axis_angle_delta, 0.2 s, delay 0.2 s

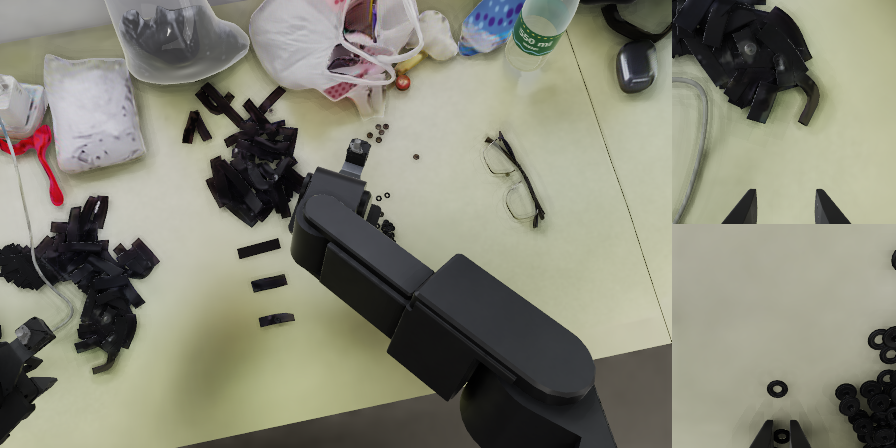R 561 -117 12, 1 0 -100, -51 -86 0, 7. L 448 257 96, 19 -32 -93, -87 -49 -1, 26. Camera 328 -66 926, 26 -6 -96, -21 -98 0

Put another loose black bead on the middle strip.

right position: -0.3 0.7 2.1; rotation: 0.02 0.01 1.00 7.3; gripper: 0.3
